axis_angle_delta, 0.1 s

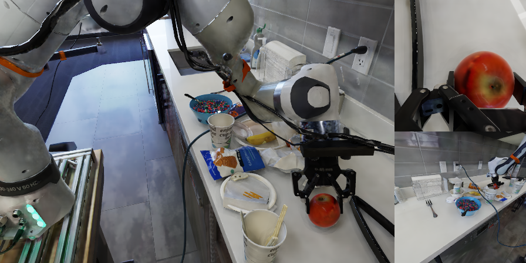R 667 -191 38, -8 -51 -86, -93 36 -12, 69. Camera 300 -542 560, 16 82 -55, 97 -22 -5

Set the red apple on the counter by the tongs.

position: 0.0 0.1 0.1; rotation: 0.27 0.62 -0.73 0.2; gripper: 8.8
